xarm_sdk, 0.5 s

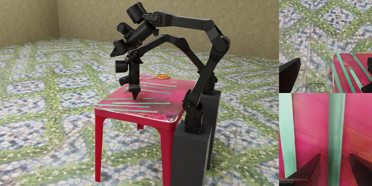R 368 29 18, 0 0 -100, 43 -90 0, 35. L 356 231 305, 79 0 -61, 1 -100 1, 86. Camera -128 1111 518, 37 -85 -37, -92 -40 0
right.set_servo_cartesian([368.0, 28.5, 17.8, -179.7, 0.0, 25.2])
right.set_gripper_position(351)
left.set_servo_cartesian([356.4, 230.8, 304.8, 178.9, -52.2, 1.3])
left.set_gripper_position(847)

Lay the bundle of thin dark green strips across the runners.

right.set_servo_cartesian([368.2, 28.8, 12.1, -179.7, -0.1, 25.2])
left.set_servo_cartesian([356.5, 230.5, 305.0, 178.8, -52.3, 1.3])
